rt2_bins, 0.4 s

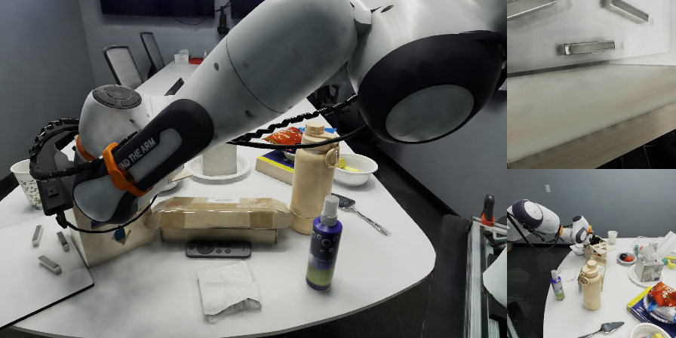R 803 315 57, 54 3 -84, 81 -30 51, 0. Camera 189 568 450, 50 -75 -44, -82 -57 3

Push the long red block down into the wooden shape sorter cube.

0 128 128 128 129 127 127 254
